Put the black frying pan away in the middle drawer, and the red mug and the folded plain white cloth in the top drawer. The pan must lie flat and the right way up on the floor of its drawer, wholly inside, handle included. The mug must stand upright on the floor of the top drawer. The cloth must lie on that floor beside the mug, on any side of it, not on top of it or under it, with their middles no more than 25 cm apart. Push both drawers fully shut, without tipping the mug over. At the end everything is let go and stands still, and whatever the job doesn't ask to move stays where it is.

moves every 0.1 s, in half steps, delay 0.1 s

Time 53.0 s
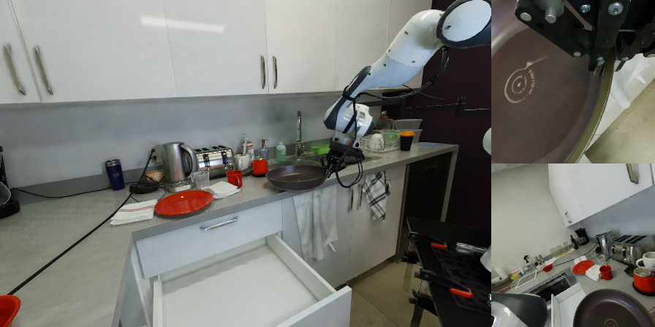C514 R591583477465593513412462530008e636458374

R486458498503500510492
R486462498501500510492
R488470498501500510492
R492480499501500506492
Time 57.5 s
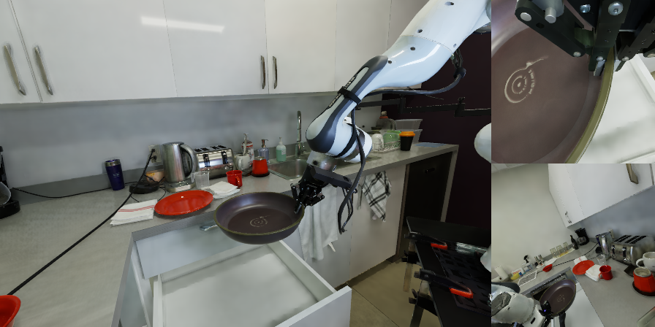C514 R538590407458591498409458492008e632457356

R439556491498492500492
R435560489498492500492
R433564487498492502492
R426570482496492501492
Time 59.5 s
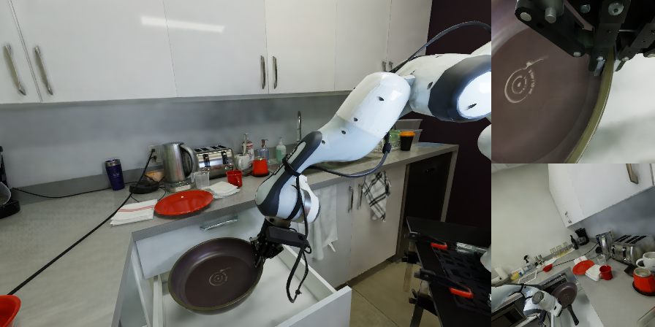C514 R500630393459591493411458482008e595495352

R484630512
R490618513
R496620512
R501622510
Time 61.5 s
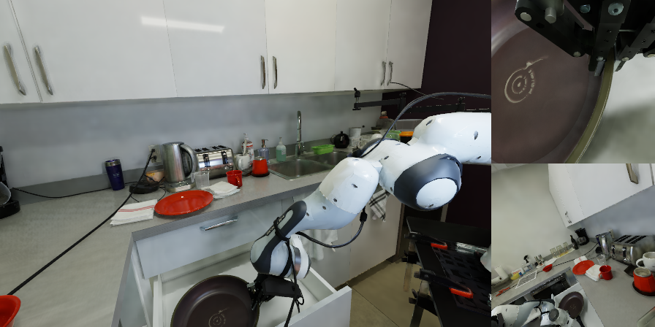C514 R494677394458591493412458480008e588539359

R527562508497504495492
R527558506497504495492
R527554506497504495492
R529548506495504495492e506530517
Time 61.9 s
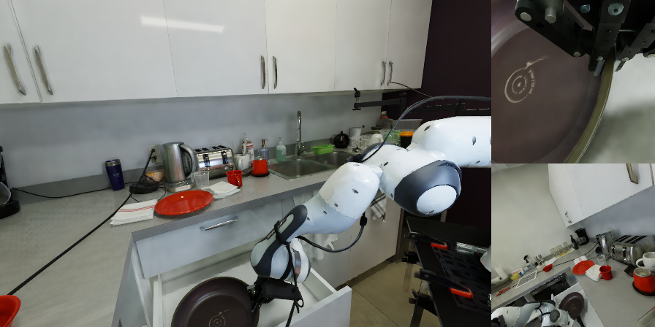C514 R494680394458590493412457480008e588542359

R529544506495504495492e506526517
R529542506495506495492
R529542506495506495492
R528538504497504495492
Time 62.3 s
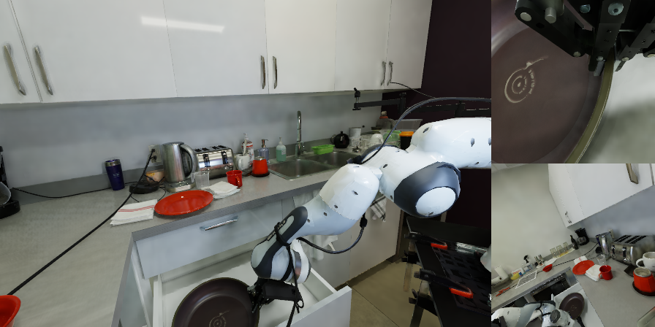C514 R494681395458591493411458480008e588543360

R520528503
R510516499
R510512497
R510512497
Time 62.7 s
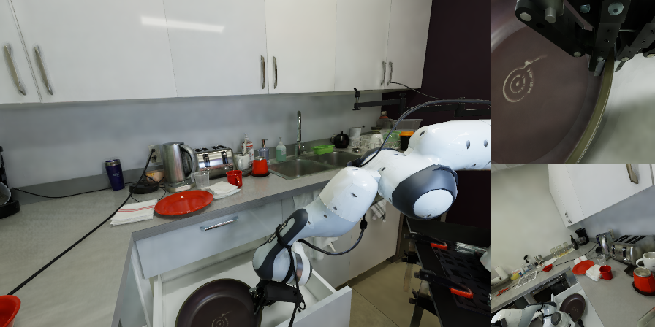C514 R496684395459591493411458482008e589545361

R510512497
R510512497498500498530
R510512497498500498530
R510512497498500498529
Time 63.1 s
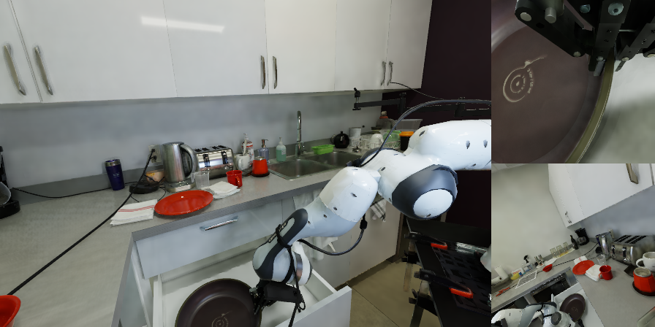C514 R496684395459591493411458482013e589545361

R508510497500500498520
R505506495500498498511
R503502494
R501498496
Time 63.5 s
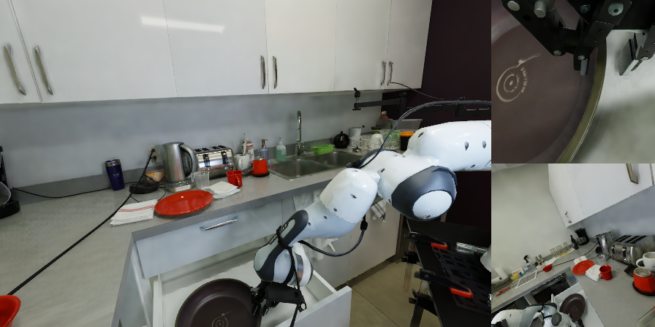C514 R497686396460591493410459483038e589546361

hold
hold
hold
hold
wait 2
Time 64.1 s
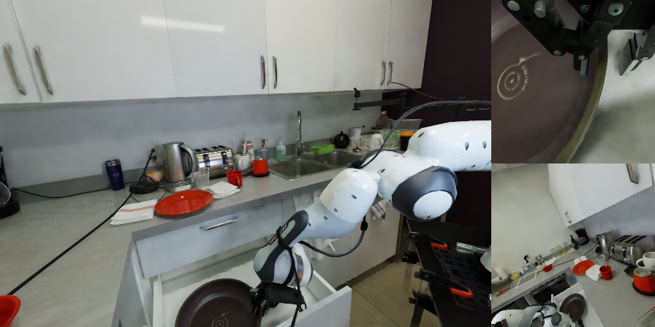C514 R497686395460591493411459482038e589546361

R514472504
R525446508
R546412504503496496500
R563382499507494493500
R579376483514484484494
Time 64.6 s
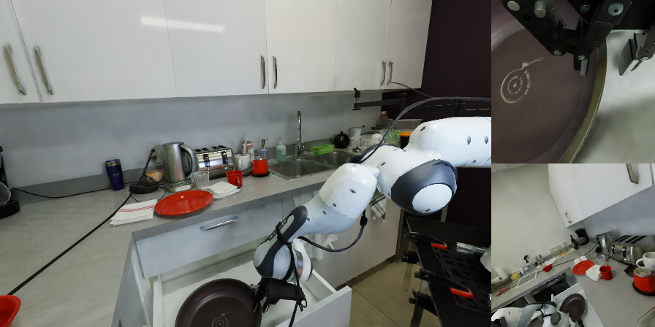C514 R498681396460591493410460481038e588540360

R592378464522478475494
R602390452529472466491
R606400446532470462500
R608404448534472462491
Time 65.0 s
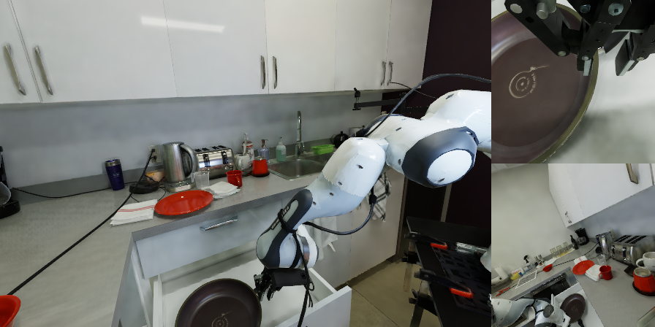C514 R505666394470595499410471467030e588523353

R608408452532472462495
R609416455529478466490
R609426455528484470495
R603438456524488475500
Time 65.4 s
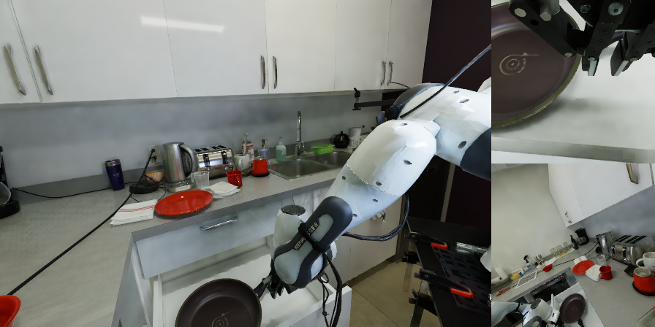C514 R516655387485598514413494451019e592512333

R604452452523496479494
R604464448523502483494
R604470446522506485495e564470400
R587478456517506490500e555476425
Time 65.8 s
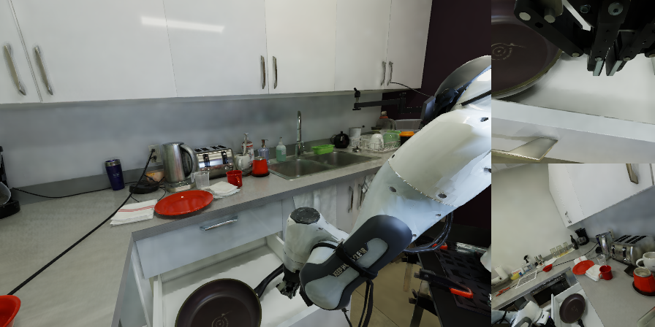C514 R528649380494596527415509449011e600508317

R585482455517508492494
R585486455519512495494
R589488452521514495495
R574492460519510495500
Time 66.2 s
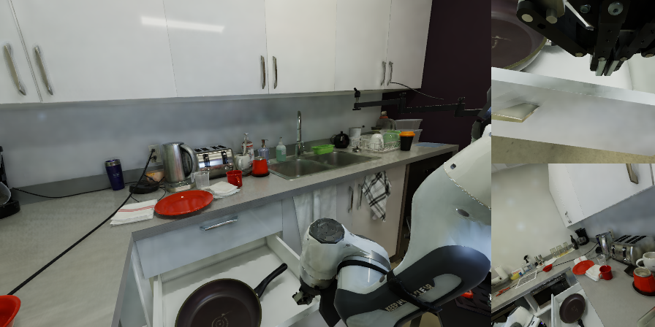C514 R539647372499593536413517454005e608508304

R572512464519510497495
R571530469521510497495
R573544470521510495500
R555536481517508496500
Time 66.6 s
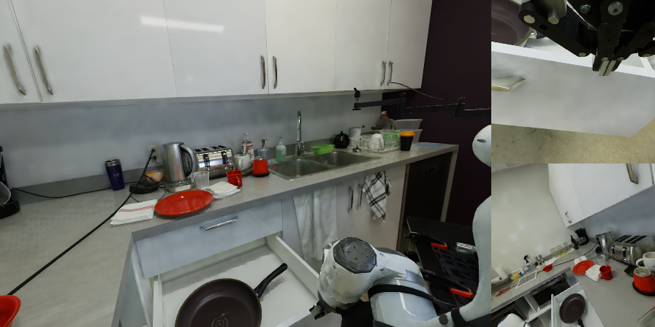C514 R549649364502590544410522461001e618511294

R535552493512504498500
R520570503506502497500
R509582505e472558510
R496578514
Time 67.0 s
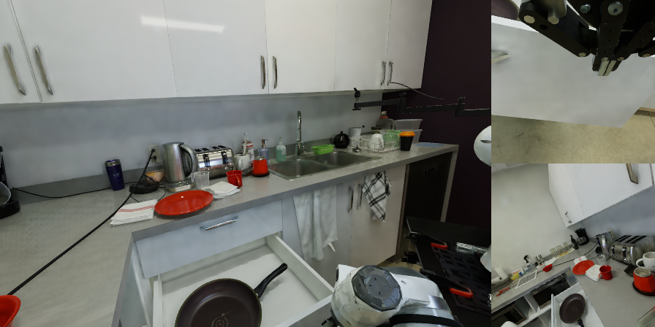C514 R555656362505586551410525465000e622519288

R485570522
R477548531
R475530535
R475518535
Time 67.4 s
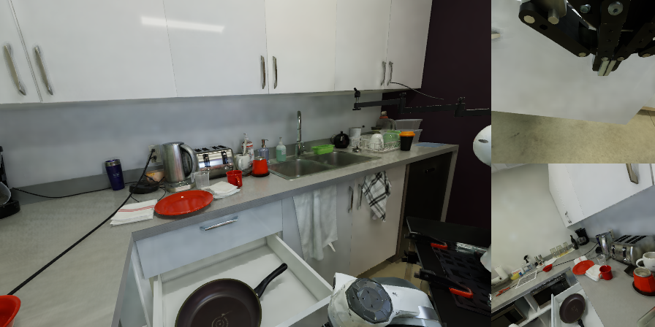C514 R555663365506585552410526466000e619525290

R475510535
R472508545501490496500
R468508556507484493500
R462508571514480490500
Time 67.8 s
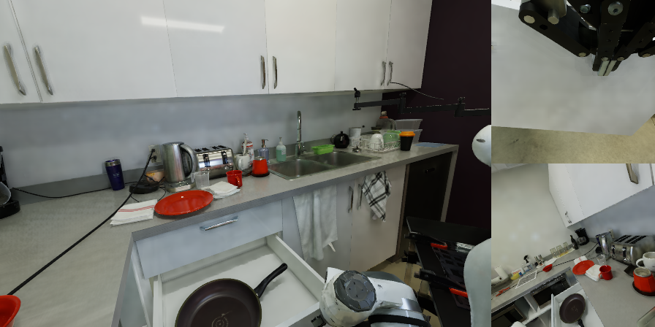C514 R551664372506585552409526467000e614527293

R455508593520476489500e472556528
R449508604522474487500e469564532
R444508613524474487500
R441508617524472487500
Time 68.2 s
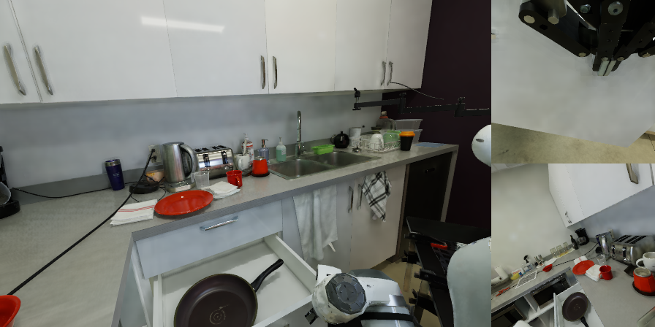C514 R547664381505580559414534462000e612532295

R444508609522472487500
R445508607522470485500e470564544
R445508605523468483500e469562548
R451508592520470485500
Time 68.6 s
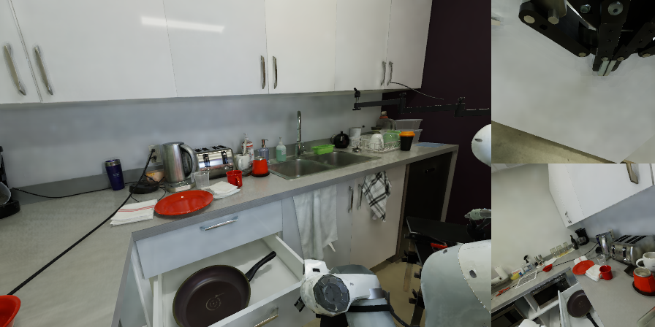C514 R541664395503572569421544457000e609541299

R449508592520470487500
R448508596520466485500e475556551
R455508579516470484500e475542547
R454510584516468484500
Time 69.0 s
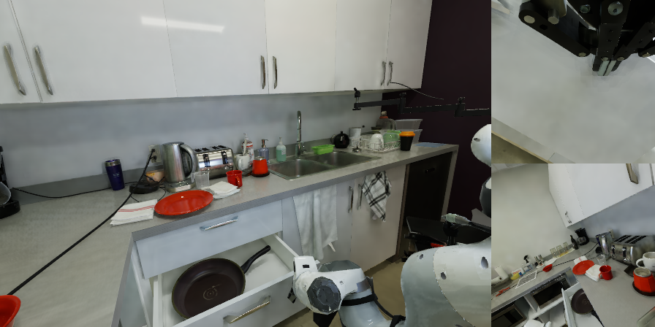C514 R536663407498564576430554453000e607548304

R451510590519468482500
R460510571514472486500
R457510579516468484500e480544554
R454510584519464480500e468532568
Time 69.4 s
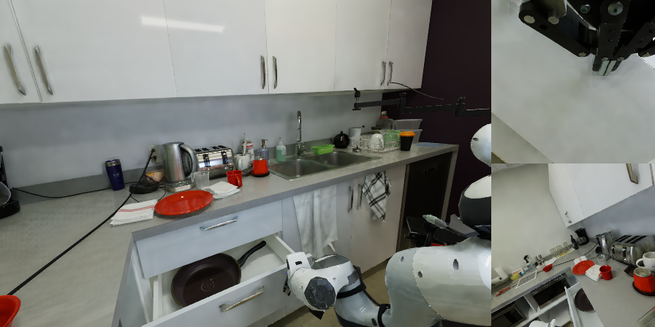C514 R531663418492558581440562450000e604553310

R462512567514472484500
R459510575514472486500
R456510581514468484500
R454512586517464482500
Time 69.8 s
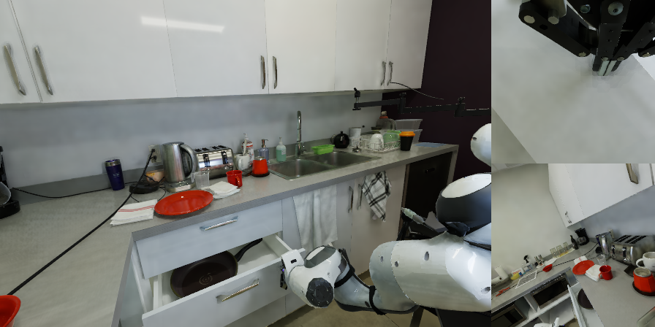C514 R526663427484550585454572448000e601556317

R453512594519462482500
R450512598519462482500
R448512598519460480500e460500626
R446512598521460481500e468502627
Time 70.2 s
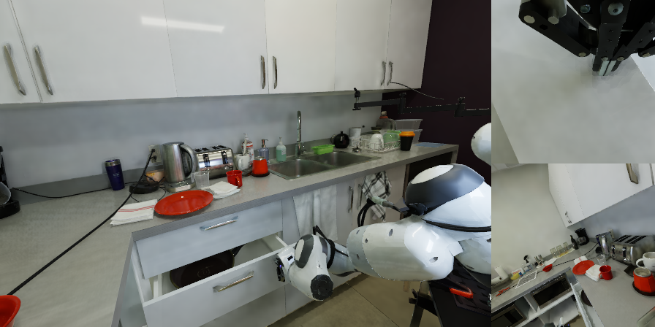C514 R522663437474544586469580449000e596555327

R446512596521460483500
R445512591520462485500
R448512584520462485500
R460514557514474490500
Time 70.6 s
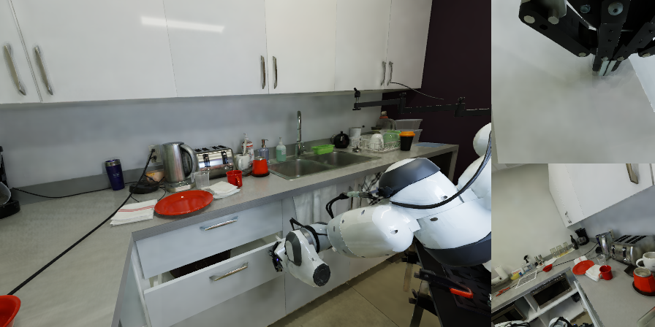C514 R515662452459537583490589456000e592556343

R468518544509480493500
R473520535507484493500e500500573
R477522531503488494500e500496573
R481520534500494498500
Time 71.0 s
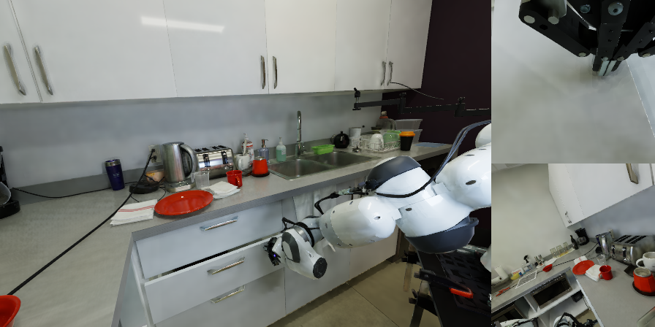C514 R510662459450533580500592462000e592557353

R485514536
R485508536e500480575
R487506533e500476575
R492506525
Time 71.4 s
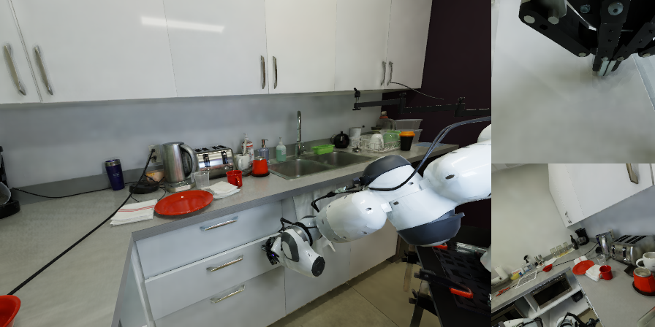C514 R508664463448532579500593462000e592557359

R494502525497504495500
R494500525497504494500
R494500525499502494500e504478559
R494500525499502494500e504476561
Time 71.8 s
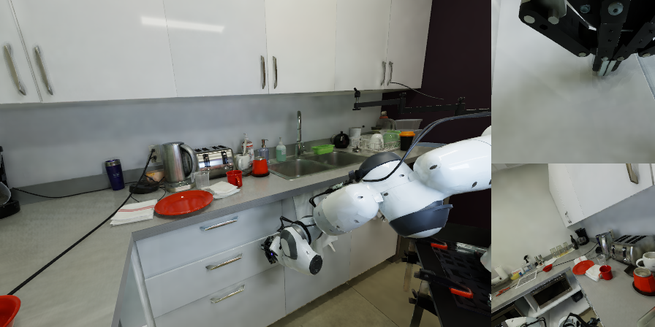C514 R507664465448532579499592462000e592556365

R497500522499504496500
R499496520499504496500
R500496514499504496500
R503496510499504496500
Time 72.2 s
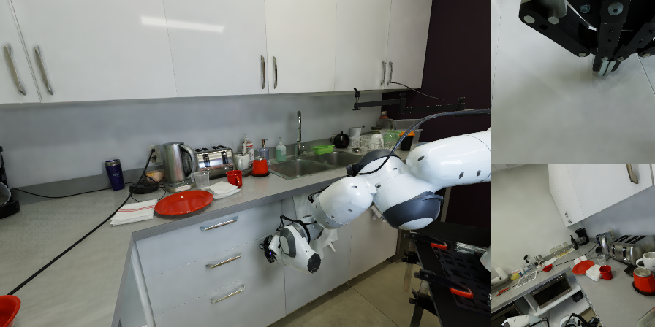C514 R506665467448533579499592461000e592554370

R503498508499504494500
R503498508501502494500
R503498508
R503498508
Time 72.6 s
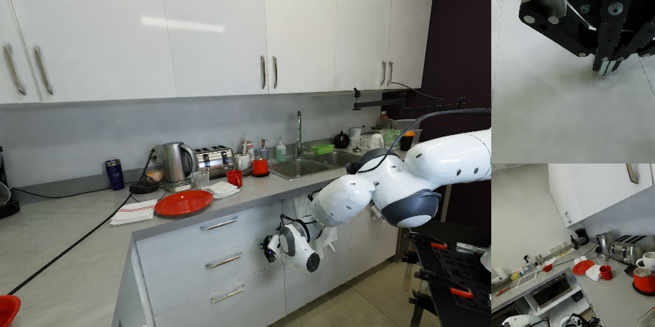C514 R506664467449534579500592461000e592554371

R503498508
R503498508
R503498508
R503498508
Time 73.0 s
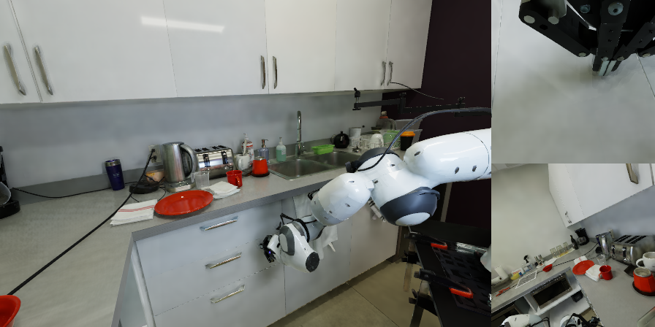C514 R506664467449534579501592461000e592552371

R500482486
R497466465
R485434435502498498514
R476410408505494497500e466390425
R466394396506488497509e469380419
R461386400509484495500
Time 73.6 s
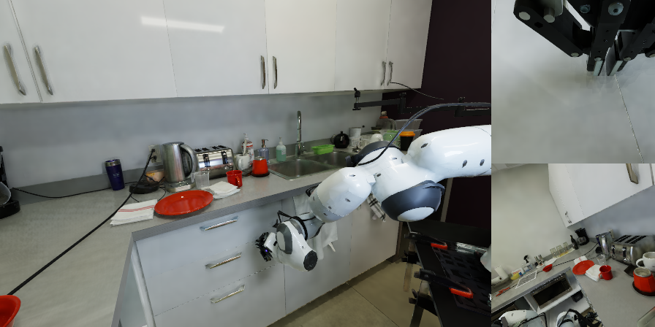C514 R500656461446531578500593463013e590546367

R462384412509482493505
R462384422511480493508
R460384428513480494515
R457384431513480494508
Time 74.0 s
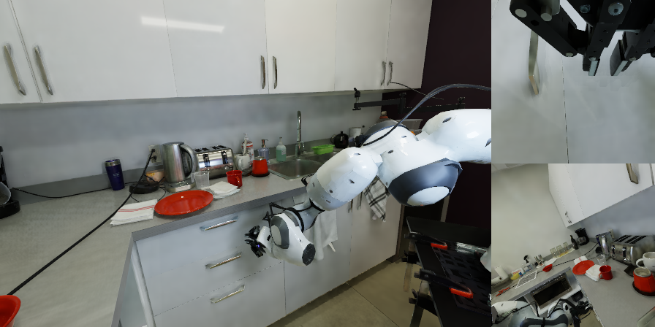C514 R488638448437528573505595468020e587532359

R460396442513482494513
R462408452511484493509
R473432476507488493506e504454488
R478454497503494492500e503468506
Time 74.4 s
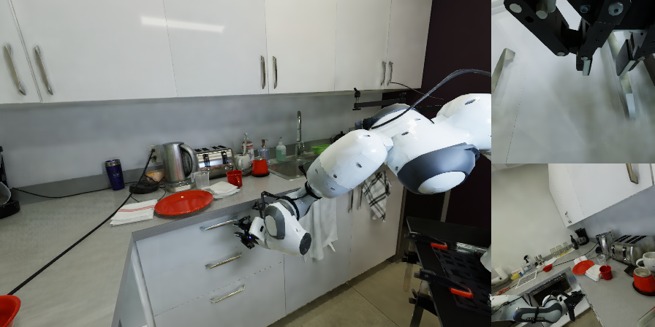C514 R477620441430522568507597476033e587524354

R495480503499498492500
R504500503497500492500
R507512495497500494500
R506516489497500494500
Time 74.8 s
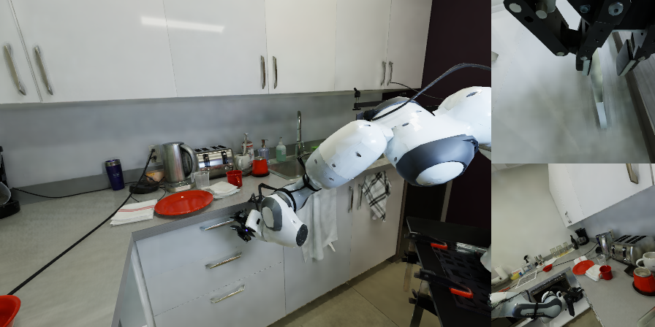C514 R475614442429521567508597479034e588520355

R506516487497498494500
R506516489497500494500
R505512491497500495500
R503508494
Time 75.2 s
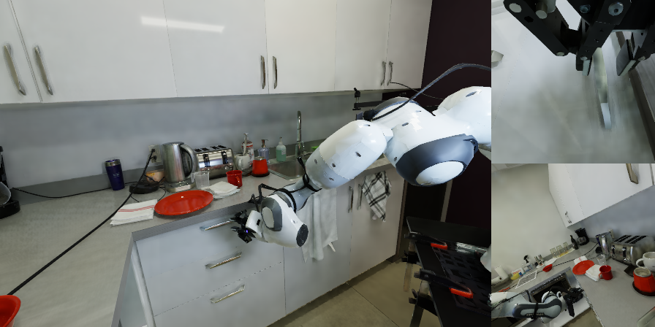C514 R475616441429523567510597478034e588520355

R503502496
hold
hold
hold
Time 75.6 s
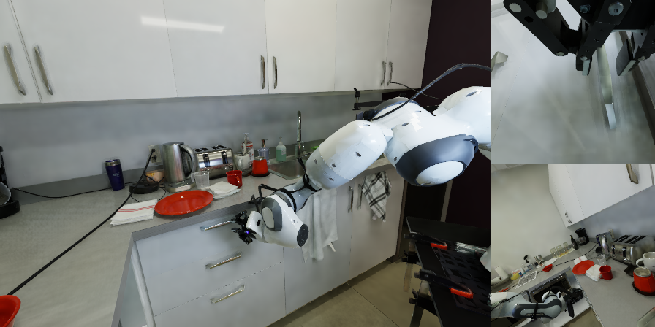C514 R476616440429524567511597477034e588520355

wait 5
R495500509
R485502518
R479504523
R474506525
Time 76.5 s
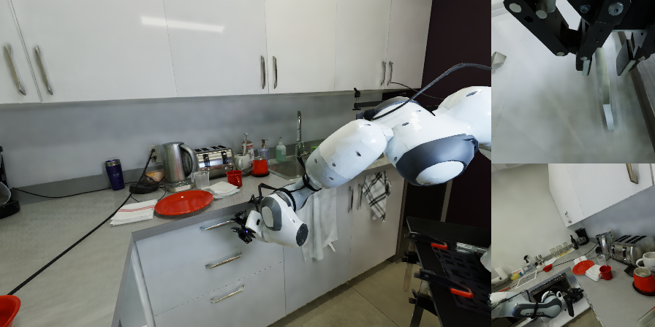C514 R475616441430524567511597477034e588520355

R474512527
R479518521
R479522517500498500495
R478522515500498500495
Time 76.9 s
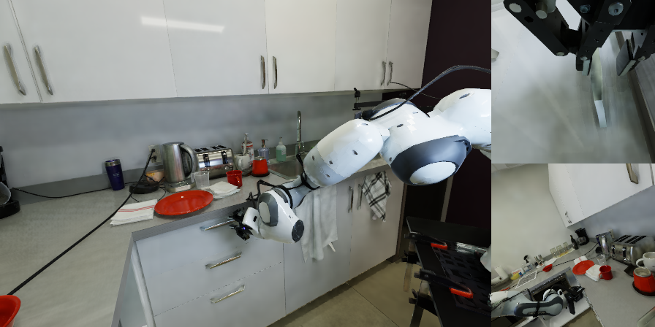C514 R473614444430524567511597477033e588521358

R475522517
R475520517
R480520515
R484520510
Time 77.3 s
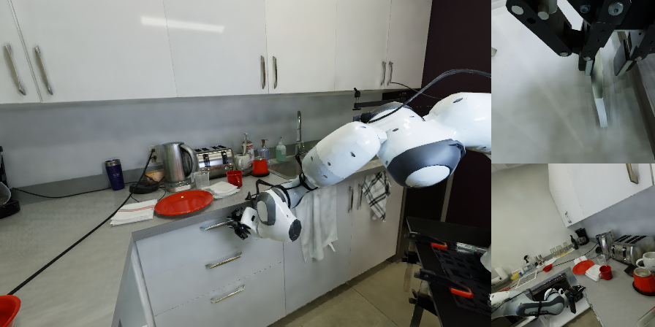C514 R472615445430524567511597477028e588523359

R487520506
R489520505
R489520505
R491520505
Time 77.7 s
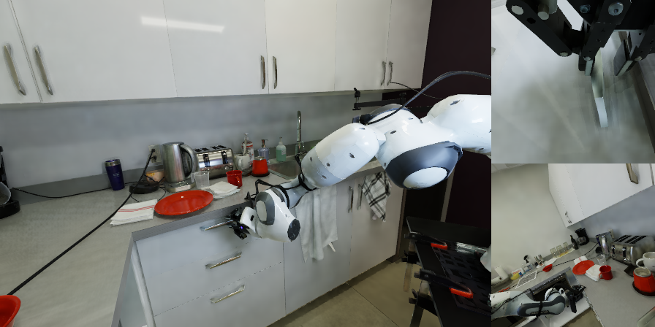C514 R471615446430524567511597477028e588524361

R493518505
R495512503
R496506501
hold
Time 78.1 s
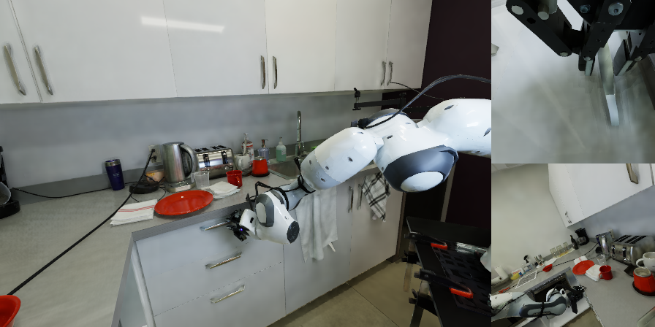C514 R470617447430524567511597477028e588527362

R498496498
R500496498
hold
hold
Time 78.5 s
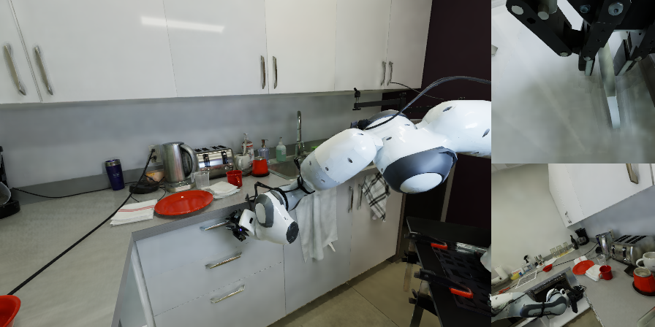C514 R469617446429524567511597477028e588528362

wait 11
R504498499500500500472
R502498498500500500472
R502496498500500500474
R503498496500500500484
